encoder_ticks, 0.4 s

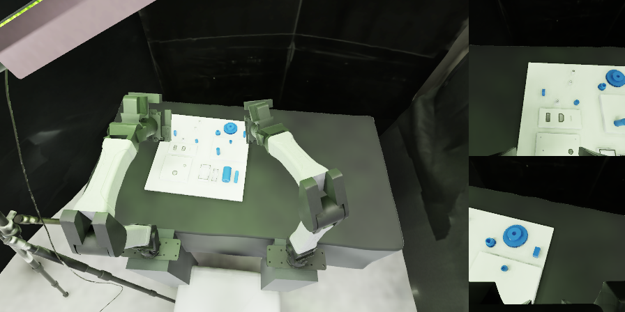R joints 24 94 73 -24 9 9, 398 -93 133, 70 14 -70, 20 -98 1, 36. L joints -1 73 70 -41 1 0, 336 244 206, 72 -2 -69, -2 -100 1, 74. Camera -170 -43 932, 52 3 -86, 6 -100 1
2325,3120,2874,1774,2155,2149,36,2042,2880,2847,1580,2058,2048,74

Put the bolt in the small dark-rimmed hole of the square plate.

2386,3264,2975,1804,2170,2175,36,2042,2880,2847,1580,2058,2048,74
